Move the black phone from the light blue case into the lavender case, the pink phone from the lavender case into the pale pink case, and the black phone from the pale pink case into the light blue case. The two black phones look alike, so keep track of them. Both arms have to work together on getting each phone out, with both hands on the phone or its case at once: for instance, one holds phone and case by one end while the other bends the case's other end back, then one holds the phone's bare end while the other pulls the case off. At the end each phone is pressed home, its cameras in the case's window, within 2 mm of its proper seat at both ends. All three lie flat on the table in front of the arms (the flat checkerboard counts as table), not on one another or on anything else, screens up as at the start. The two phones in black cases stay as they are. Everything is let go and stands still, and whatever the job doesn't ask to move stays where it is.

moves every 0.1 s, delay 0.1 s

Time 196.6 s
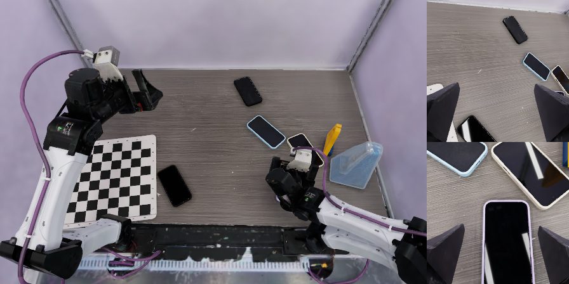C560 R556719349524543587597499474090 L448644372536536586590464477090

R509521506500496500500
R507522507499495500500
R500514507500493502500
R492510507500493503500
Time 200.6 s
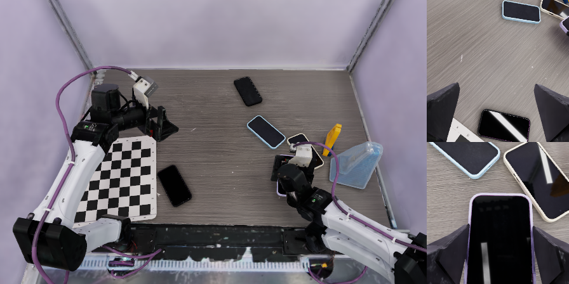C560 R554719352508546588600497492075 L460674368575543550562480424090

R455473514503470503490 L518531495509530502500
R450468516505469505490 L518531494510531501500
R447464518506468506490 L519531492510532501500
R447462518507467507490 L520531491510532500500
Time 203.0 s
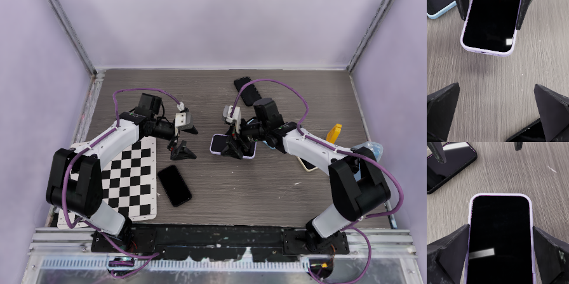C560 R498705366414548515519503598075 L479701364590544499499498400090

R482483495501486505490
R483486495501487506490
R483489494501487506490
R485489494501489506490
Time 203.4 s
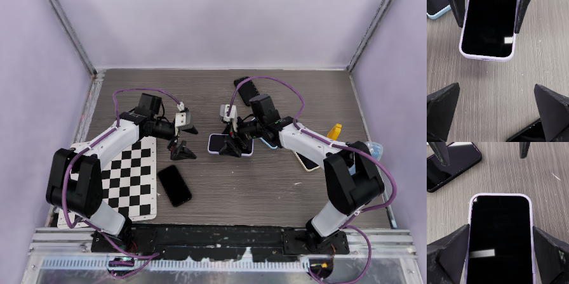C560 R496706366413549509512503599075 L479701364590544499499499400090

R485485495501490506490
R486481496502492507490
R486479496502492507490
R487480496502493507490
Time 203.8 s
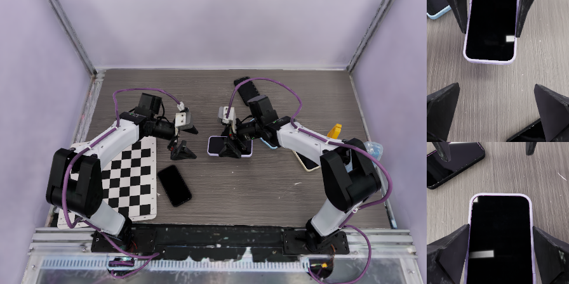C560 R496707366413549506509503600075 L479701364590544499499499400090

R487480496502493507490
R488482496501493506490
R492487497501495505490
R496494497500497503490
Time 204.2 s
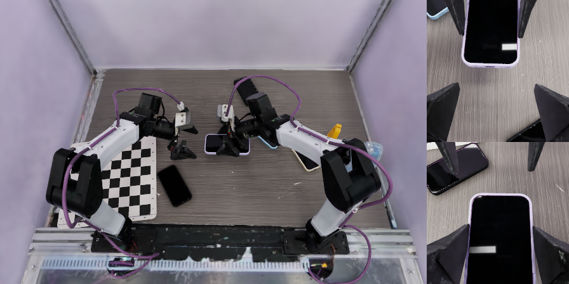C560 R493703365411545503504501600075 L479701364590544499499499400090

R500501497
R501503498
R501503500
R501503500
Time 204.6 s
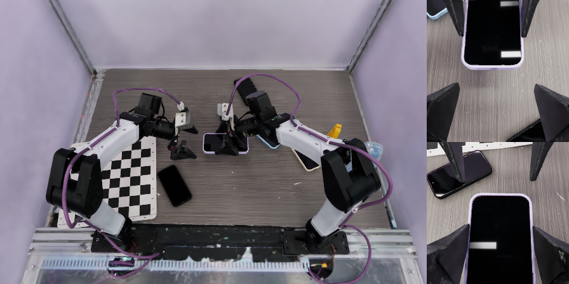C560 R492702365410543501502501600075 L479701364590544499499499400090

R501503500
R501503500
R501503500
R501503500
R501503500
R501503500
R501503500 L503502503
R501503500 L507504506499500501500
R501502500 L510504506
L513503504
L514501500
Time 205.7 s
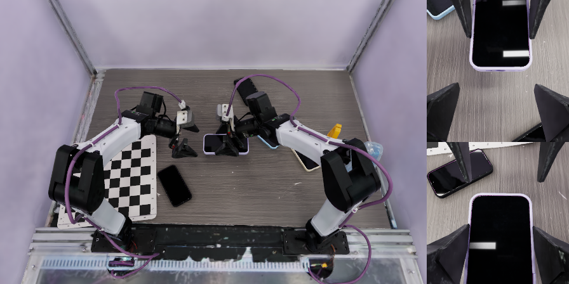C560 R492702364410543501502502600075 L480702366590544499500499400090

L514500500
L515500501
L514501501
L514501501
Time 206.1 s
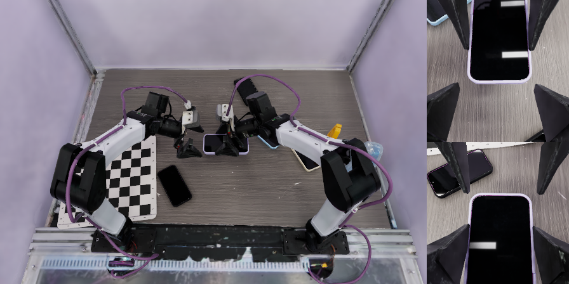C560 R492702365410543501502502600075 L485702366590544498499498400090

L510500501
L509500502
L509500502
L510501501
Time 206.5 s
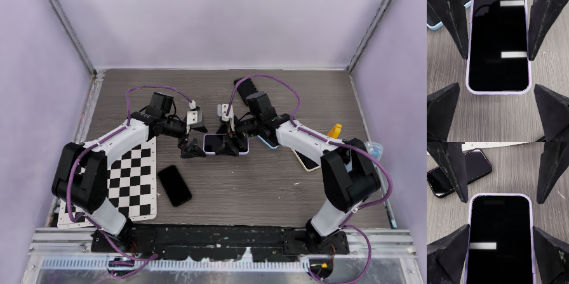C560 R492702365410544501502502600075 L487702366590544498499498400090

L511501500
L509501500
L506500500
L503501501
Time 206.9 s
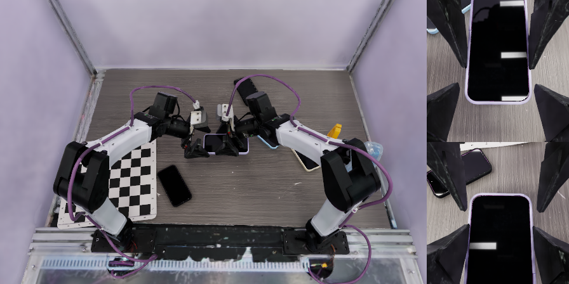C560 R492702365410544501502502600075 L490702365590544498499498400090

L502501501
hold
hold
hold
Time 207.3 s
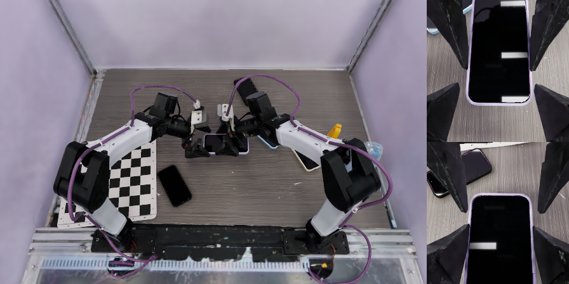C560 R492702365410544501502502600075 L490702366590544499500498400090

hold
hold
hold
L502502498
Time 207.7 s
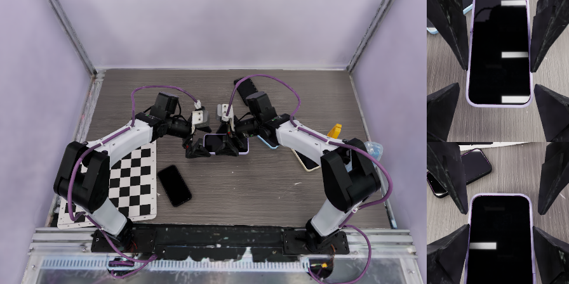C560 R492702365410544501502502600075 L490702366589545499500498400090

L503503497499501499500
L503503496
L501504497
L500503496
L500503496
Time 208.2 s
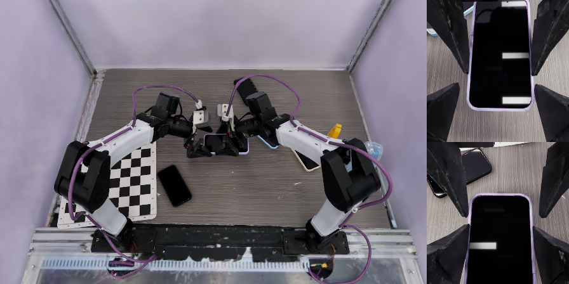C560 R492702365410544501502502600075 L491702366590544499500499400090

L499504496
L500504495
L499504496
L499504496
L499504495
L499504495
L499503496
L500500498
hold
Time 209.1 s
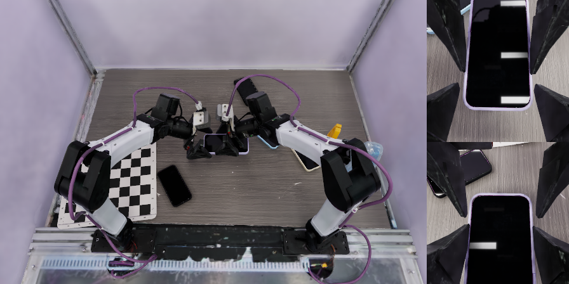C560 R492702365410544501502502600075 L491703365590544499500498400090

hold
hold
hold
hold
